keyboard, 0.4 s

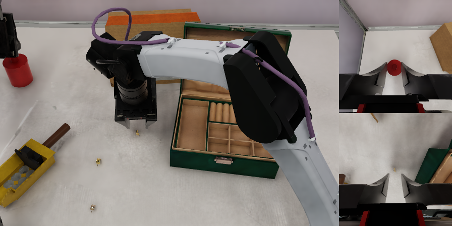R -70 655 570, -2 91 42, 100 -1 7, 37. L -395 578 759, 3 40 92, 100 0 -3, 39. Camera 699, 1 74 67, 100 -1 0

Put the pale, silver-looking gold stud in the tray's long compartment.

R> a6 f3 w4 i1 j2
